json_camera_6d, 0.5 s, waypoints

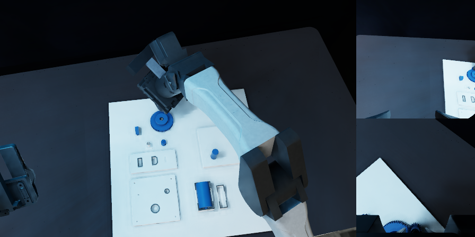R -35 -37 827, -42 12 90, 59 -72 37, 30. L -288 108 527, -17 -41 90, 97 -21 9, 73. Camera 769, 0 -42 -91
{"right": {"position": [-0.035, -0.037, 0.827], "rotation": [-0.692, -0.683, -0.234, 0.585, -0.721, 0.372], "gripper": 0.030}, "left": {"position": [-0.288, 0.108, 0.527], "rotation": [-0.154, -0.888, -0.434, 0.973, -0.212, 0.089], "gripper": 0.073}}

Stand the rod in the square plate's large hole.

{"right": {"position": [-0.020, -0.047, 0.765], "rotation": [-0.636, -0.745, -0.203, 0.669, -0.663, 0.336], "gripper": 0.031}, "left": {"position": [-0.288, 0.108, 0.528], "rotation": [-0.154, -0.888, -0.433, 0.973, -0.212, 0.089], "gripper": 0.073}}
